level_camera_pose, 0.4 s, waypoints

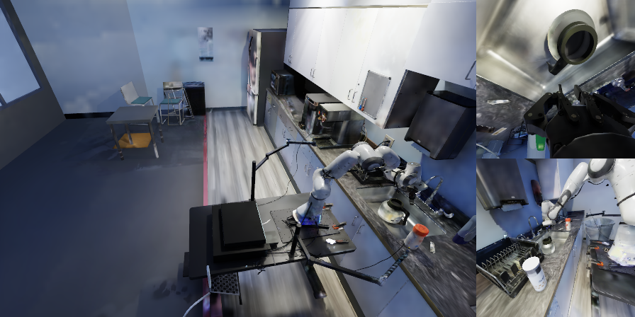R 1296 1183 1178, 32 94 -11, 58 -10 81, 36. Camera 1280, 0 56 83, 100 0 0
R824796545532594489558490581036

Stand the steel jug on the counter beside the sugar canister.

R811800555506599491590499543036
